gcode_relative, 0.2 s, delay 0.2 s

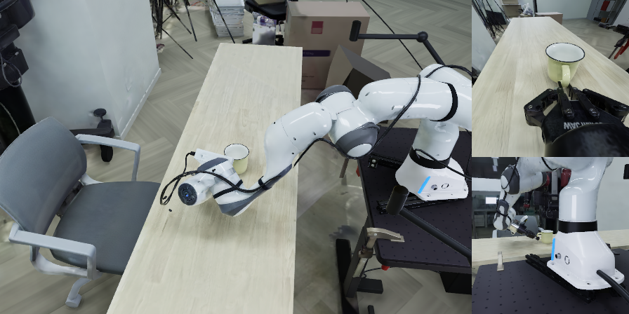R 653 -40 32, -25 -82 -51, -96 28 1, 17. Camera 514 967 1008, 8 -75 -66, -99 -11 0

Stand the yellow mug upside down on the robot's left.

G91 G1 X0.3 Y-0.3 Z0.3 A0.1 B-0.2 C0.1 S0.0
